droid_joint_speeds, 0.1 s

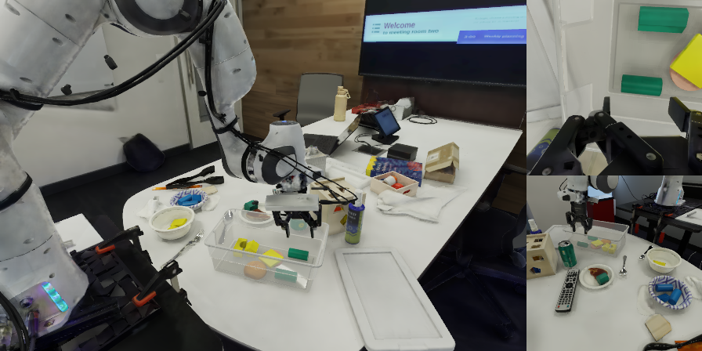R joints -15 45 -2 -115 -20 166 -28, 578 -173 93, 8 -13 -99, -48 87 -15, 68. Camera 13 -581 631, 64 63 -44, 69 -72 -2

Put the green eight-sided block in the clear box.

[-0.05, -0.20, 0.26, -0.03, -0.02, -0.22, -0.34, 0.33]
